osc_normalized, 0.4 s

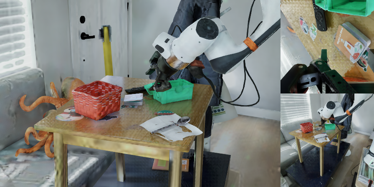R 629 3 99, 61 -46 -65, -37 56 -74, 58. Camera 300 1217 486, 27 -90 -33, -96 -29 0

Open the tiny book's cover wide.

[0.031, 0.007, -0.119, -0.107, 0.029, 0.165, -0.33]
